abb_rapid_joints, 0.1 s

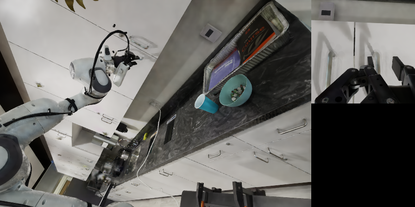R joints 13 -5 -8 -119 14 168 -17, 706 62 557, 80 13 -59, -16 99 0, 36. Camera 70 -543 529, 57 80 -20, 25 -40 -88
MoveAbsJ [13.4,-5.0,-7.7,-118.9,13.7,168.1,-17.2], vmax, fine, tool0;
g_MoveTo 36.1;

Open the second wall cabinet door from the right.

MoveAbsJ [13.8,-2.1,-8.1,-115.1,15.7,167.8,-19.4], vmax, fine, tool0;
g_MoveTo 36.4;
